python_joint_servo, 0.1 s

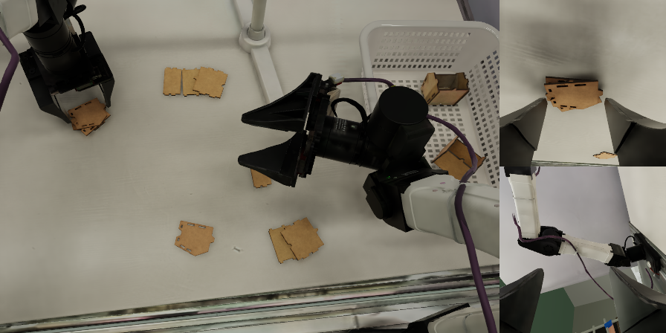R joints 18 91 30 51 -54 101, 273 -48 186, 29 95 -10, -35 0 -94, 74. L joints -10 129 102 -62 0 -36, 404 219 26, 2 0 -100, 45 -89 1, 64. Camera 21 5 719, 37 -9 -93, -2 -100 9
right.servo_j([0.319, 1.583, 0.521, 0.898, -0.950, 1.767])
right.gripper.move(0.074)
left.servo_j([-0.166, 2.258, 1.788, -1.075, -0.001, -0.633])
left.gripper.move(0.064)

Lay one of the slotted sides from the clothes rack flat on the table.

left.servo_j([-0.159, 2.276, 1.834, -1.122, 0.005, -0.626])
